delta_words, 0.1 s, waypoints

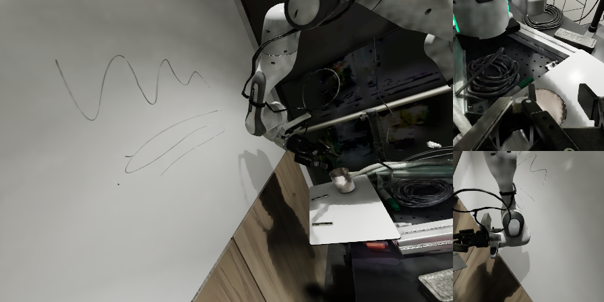R 246 301 603, 34 48 -81, -92 -3 -40, 50. Camera 462, -9 18 98, 90 43 0

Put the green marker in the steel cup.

R right 5 up 3 near 24 tipaway 3 ccw 14 tipleft 4 close 23
